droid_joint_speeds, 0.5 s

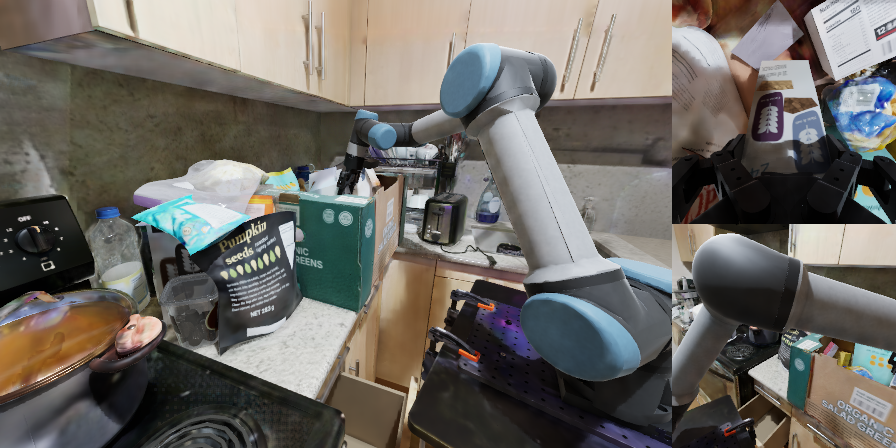R joints -216 -55 68 -115 -80 141, 731 -312 673, 27 1 -96, -7 100 0, 79. Camera 220 575 885, 50 -81 -31, -85 -53 1

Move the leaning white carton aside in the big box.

[0.00, 0.00, 0.00, 0.00, -0.01, -0.01, 0.40]
